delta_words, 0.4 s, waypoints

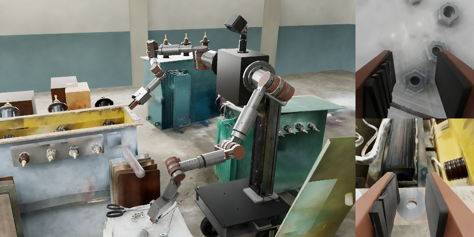R -305 687 2106, -72 65 -25, -33 0 94, 21. L -101 953 1294, -37 90 25, 56 0 83, 31. Camera 978, 0 34 94, 100 0 0

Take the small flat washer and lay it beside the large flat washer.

R left 1 down 5 near 1 tipaway 0 close 4 L right 1 down 2 away 1 tipaway 1 tipleft 1 open 1
